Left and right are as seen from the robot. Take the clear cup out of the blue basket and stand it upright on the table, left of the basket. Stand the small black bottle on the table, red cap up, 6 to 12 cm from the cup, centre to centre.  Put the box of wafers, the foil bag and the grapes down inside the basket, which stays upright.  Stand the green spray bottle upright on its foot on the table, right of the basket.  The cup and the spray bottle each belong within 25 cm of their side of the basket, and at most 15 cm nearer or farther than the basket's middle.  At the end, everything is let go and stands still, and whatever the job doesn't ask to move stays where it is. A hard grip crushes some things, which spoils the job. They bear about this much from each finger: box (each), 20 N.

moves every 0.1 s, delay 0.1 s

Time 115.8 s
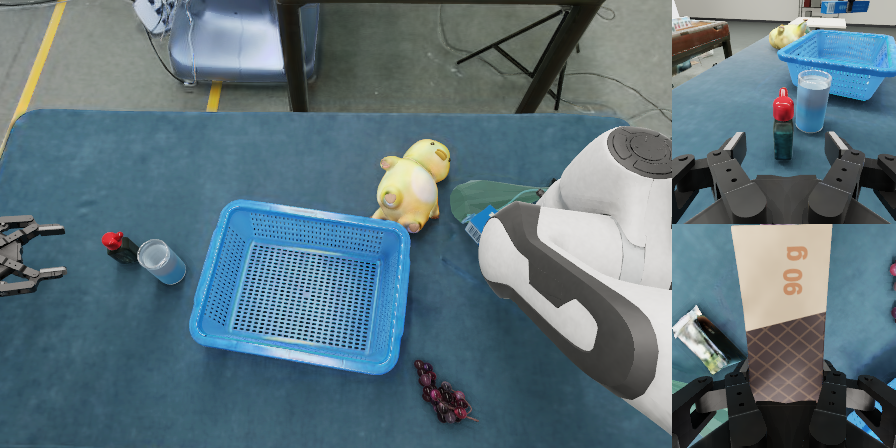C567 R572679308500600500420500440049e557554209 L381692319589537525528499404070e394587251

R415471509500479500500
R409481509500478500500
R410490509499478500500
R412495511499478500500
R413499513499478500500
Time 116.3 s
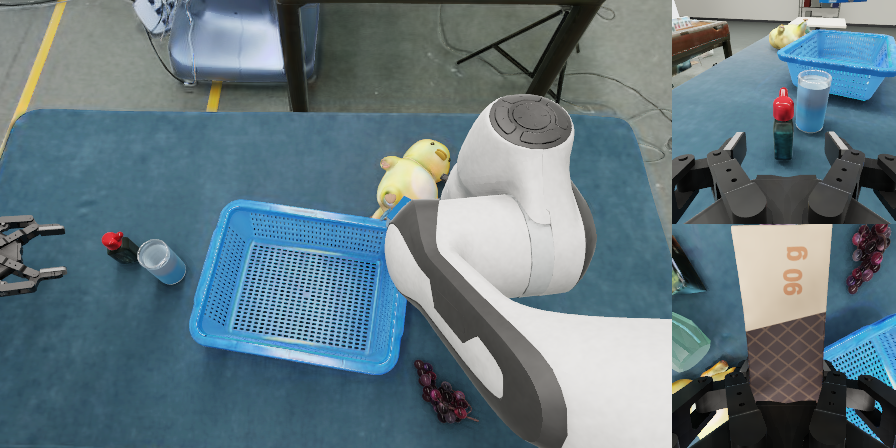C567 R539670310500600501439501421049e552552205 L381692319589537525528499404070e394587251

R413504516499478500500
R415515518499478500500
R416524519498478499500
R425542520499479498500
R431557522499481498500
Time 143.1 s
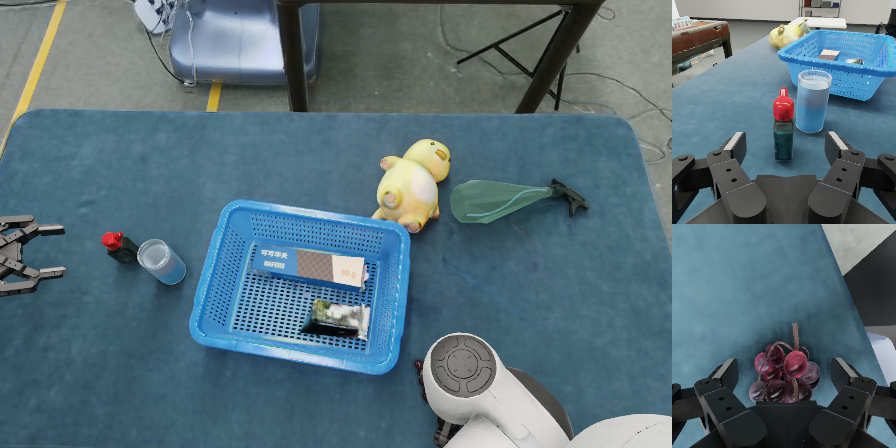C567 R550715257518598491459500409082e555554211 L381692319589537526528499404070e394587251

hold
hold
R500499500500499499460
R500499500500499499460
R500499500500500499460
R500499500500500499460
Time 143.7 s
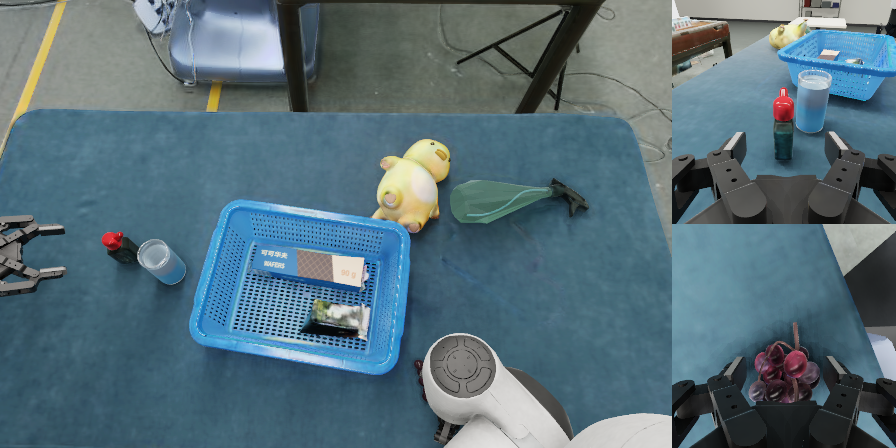C567 R550715257519598491459500409063e555554211 L381692319589537526528499404070e394587251

R500499500500500499460
R500499500500500499460
R500498499500500500460
R500498499500500500460
R500498499500500500460
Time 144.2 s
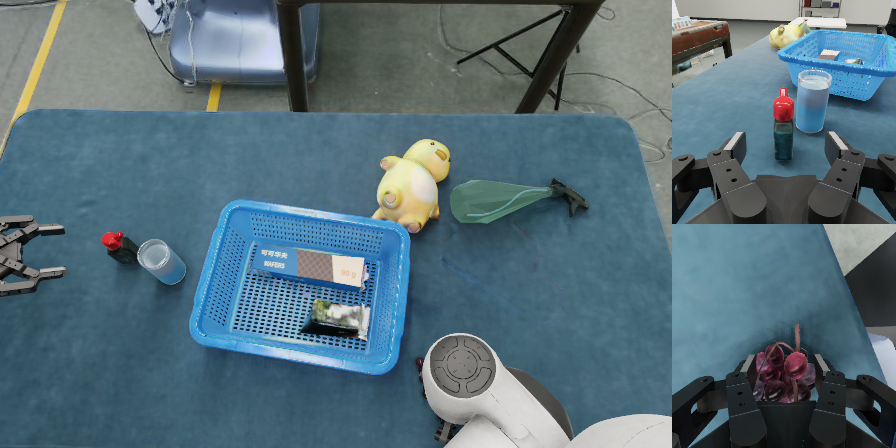C567 R550715257519598492460500409048e554554211 L381692319589537526528499404070e394587251

R500498499
R500498499
R500498499
R500498499
R499488499
R497479500
R495458500
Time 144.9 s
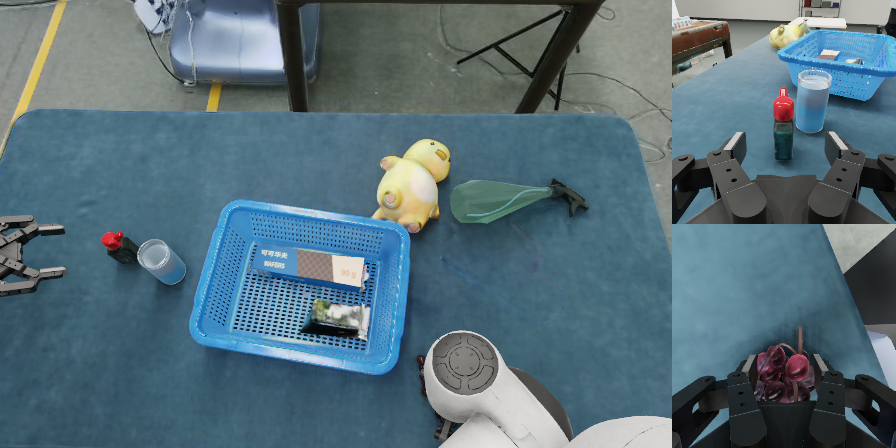C567 R549714257517598491458499409046e553553208 L381692319589537526528499404070e394587251

R496440500501498497490
R494419500501498496490
R492405500502497496490
R487398502503496497490
R483397505503496499490
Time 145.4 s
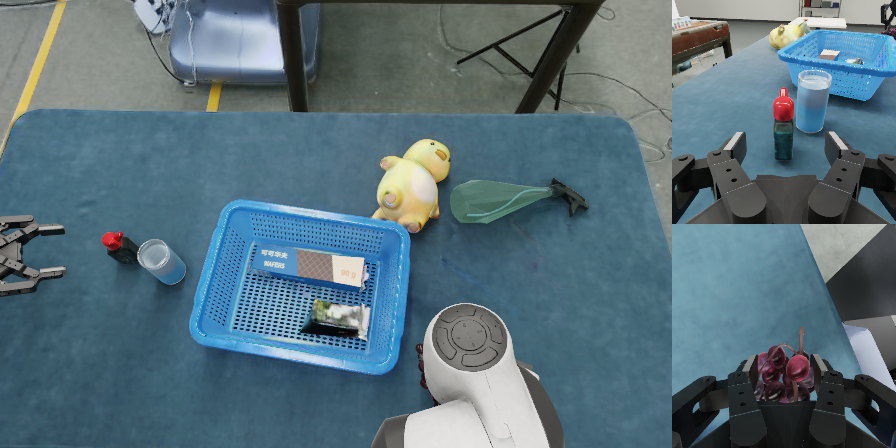C567 R546693259518598489458498409046e546551183 L381692319589537526528499404070e394587251

R471411511503492501490
R460426517502489502490
R444453526500484504490
R431474533499480505490
R422491539497477506490
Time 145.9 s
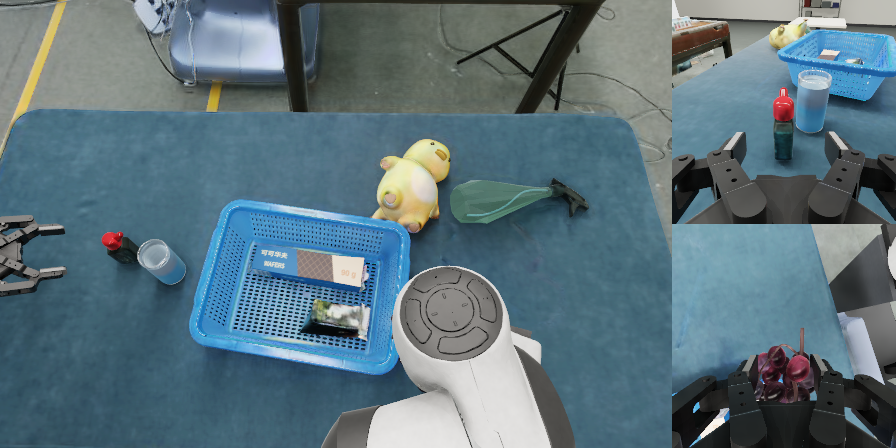C567 R533664266517599499471504404045e546555160 L381692319589537526528499404070e394587251

R417501543496475506490
R413507549495474507490
R412509553495474507490
R412509555495474507490
R413509556495474507490
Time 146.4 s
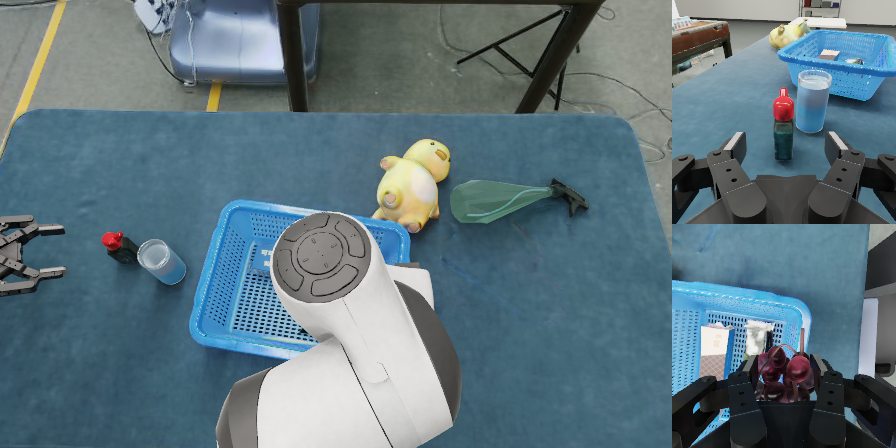C567 R504661280509600503503503400045e546552178 L381692319589537526528499404070e394587251

R420517553496476506490
R427527550496478505490
R443549541497483503490
R455568533497487502490
R471585523497492501490
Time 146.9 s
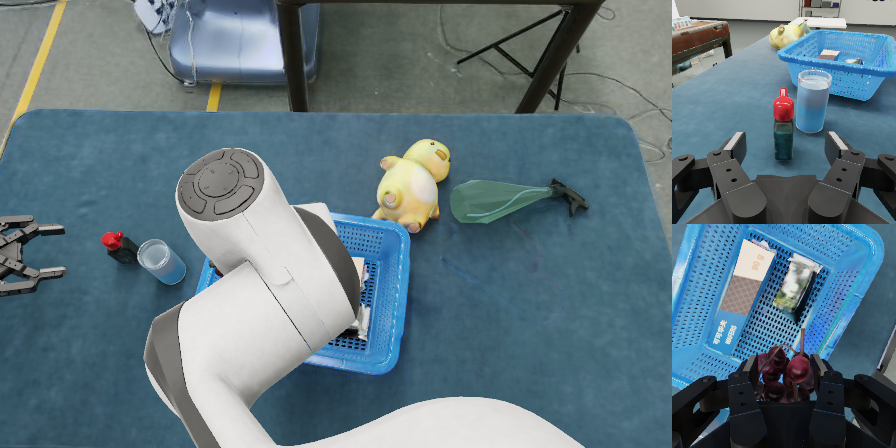C567 R479667294501600502530502405045e542554206 L381692319589537526528499404070e394587251

R482593515498495500490
R490587511
R494579509
R495562508
R495550507
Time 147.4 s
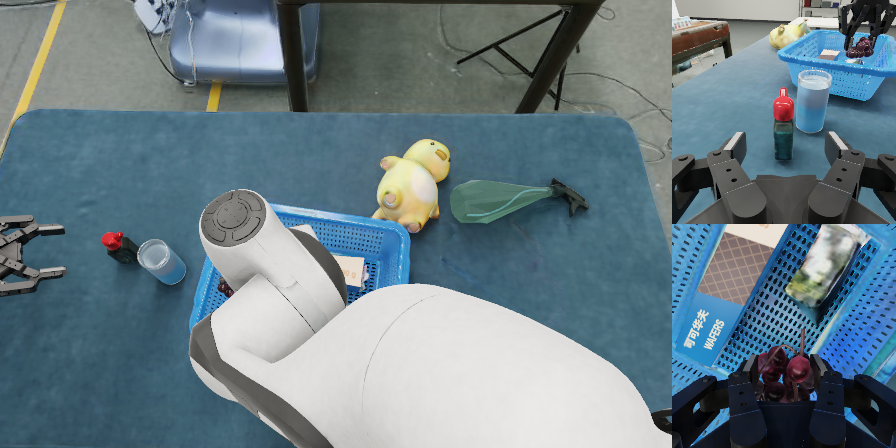C567 R474696297499600499536500407045e538563227 L381692319589537526528499404070e394587251

R495536508
R495528508
R496521508
R496517508
R497514507
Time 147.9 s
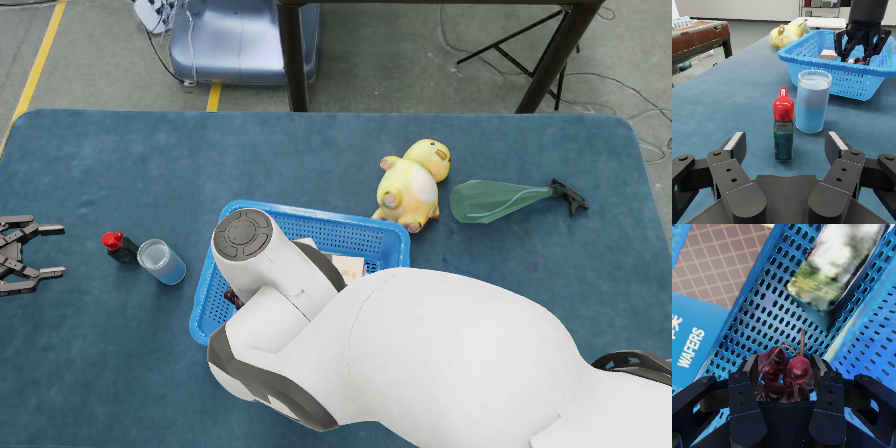C567 R474707297499600499536499407045e536568235 L381692319589537526528499404070e394587251

R497513507
R498511506
R498510506
R498509506
R498509506
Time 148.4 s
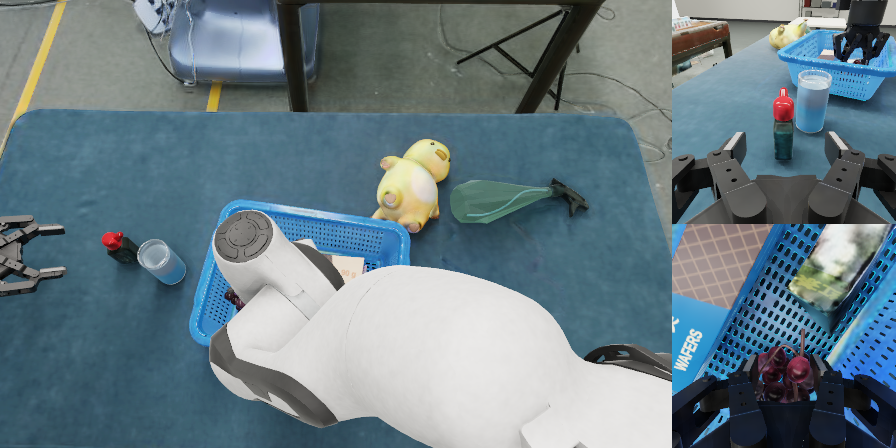C567 R473708298499600499536499407045e535569236 L381692319589537526528499404070e394587251

R498509506
R497508505
R498506503
R499503502
hold
